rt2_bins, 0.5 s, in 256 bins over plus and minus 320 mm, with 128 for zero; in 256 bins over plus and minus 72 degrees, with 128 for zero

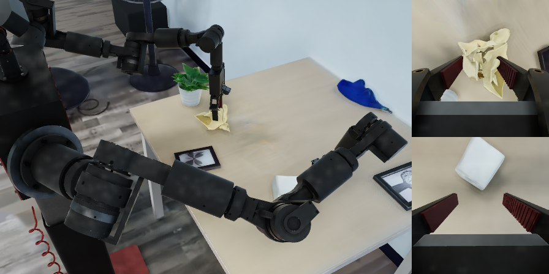R 619 -407 105, 0 24 -97, 100 3 0, 86. L 593 141 54, 3 -2 -100, -67 -74 -1, 65. Camera -9 -903 985, 35 66 -66, 89 -46 0

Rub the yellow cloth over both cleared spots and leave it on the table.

0 128 128 128 128 128 128 0 124 120 128 128 128 128 79
